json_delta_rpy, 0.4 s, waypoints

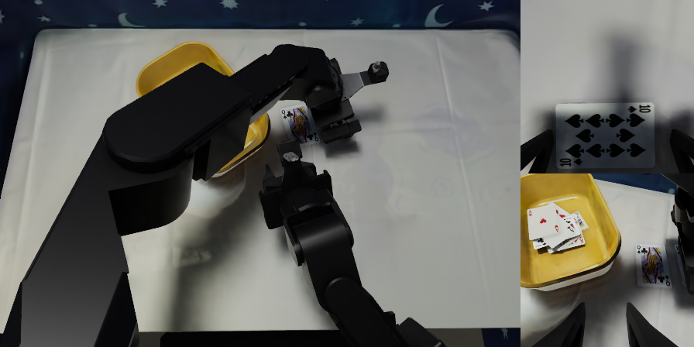R 401 -9 113, 78 25 -57, 31 -95 0, 33. L 542 -128 22, 9 -41 -91, -97 -22 1, 95. Camera 180 24 734, 32 0 -95, -2 -100 0

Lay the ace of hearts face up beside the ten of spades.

{"right": {"position": {"x": -0.2, "y": 0.6, "z": 0.0}, "rotation": {"roll": 0.1, "pitch": 0.2, "yaw": 0.1}, "grip": 0.35}, "left": {"position": {"x": 1.9, "y": 1.8, "z": 2.8}, "rotation": {"roll": -0.2, "pitch": -0.2, "yaw": 0.8}, "grip": 1.00}}
